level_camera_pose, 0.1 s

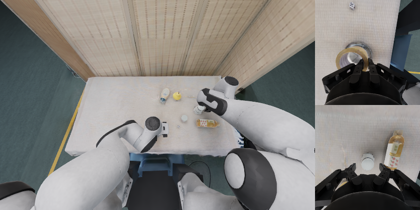R 365 758 311, -1 100 0, 4 0 -100, 78. L -24 790 102, 0 100 0, 3 0 -100, 13. Camera 875, -1 92 38, 100 1 0
R591690328499600500504500400078 L494697276500600500503500400013

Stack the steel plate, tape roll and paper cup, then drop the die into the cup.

R591691328499600500504500400078 L494699276500600500503500400000
